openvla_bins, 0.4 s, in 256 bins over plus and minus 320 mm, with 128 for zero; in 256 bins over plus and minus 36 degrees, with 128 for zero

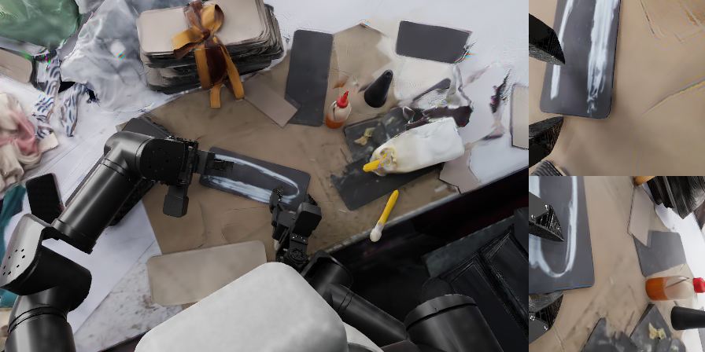R 80 41 1029, 11 -61 78, 94 31 11, 65. L -131 -38 1050, 23 -1 97, -95 -23 22, 65. Camera 1023, 0 -23 -97

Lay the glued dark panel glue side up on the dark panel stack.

125 127 128 128 128 128 178 131 129 127 128 128 128 179
